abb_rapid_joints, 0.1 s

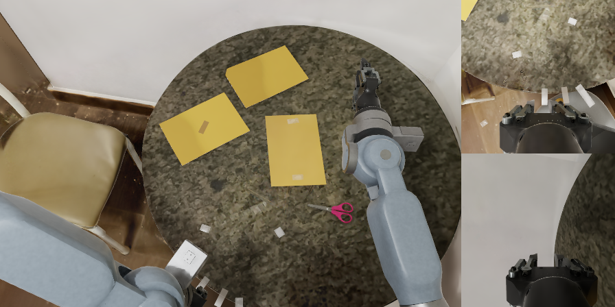R joints -36 68 9 82 115 18 27, 746 -254 119, 95 -3 -31, -31 1 -95, 33. L joints -44 -58 107 -140 -139 1 -57, 241 81 42, 19 -10 -98, -51 -86 -1, 28. Camera 151 0 910, 41 3 -91, 8 -100 0
T_ROB_R: MoveAbsJ [-35.6,68.1,9.0,82.4,115.5,18.5,26.5], vmax, fine, tool0;
T_ROB_R: g_MoveTo 32.9;
T_ROB_L: MoveAbsJ [-44.3,-57.8,106.5,-139.7,-139.1,1.2,-56.5], vmax, fine, tool0;
T_ROB_L: g_MoveTo 27.5;

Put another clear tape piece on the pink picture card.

T_ROB_R: g_MoveTo 33.8;
T_ROB_L: MoveAbsJ [-42.9,-57.8,106.3,-140.4,-138.4,0.6,-57.1], vmax, fine, tool0;
T_ROB_L: g_MoveTo 29.2;
